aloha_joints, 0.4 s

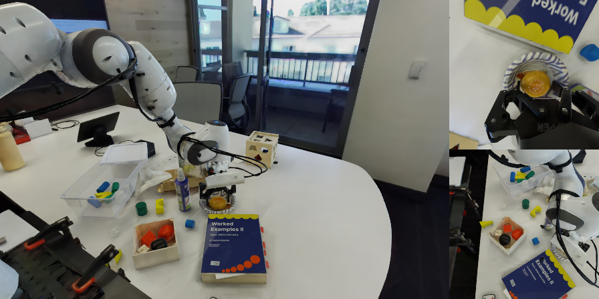R joints -3 65 -9 -87 17 151 -69, 645 -127 24, -1 1 -100, -71 70 1, 82. Camera 9 -546 638, 77 46 -44, 51 -86 -2
[-0.057, 1.133, -0.153, -1.526, 0.302, 2.631, -1.202, 0.93]

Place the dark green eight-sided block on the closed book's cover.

[-0.052, 1.124, -0.160, -1.536, 0.299, 2.629, -1.195, 0.94]
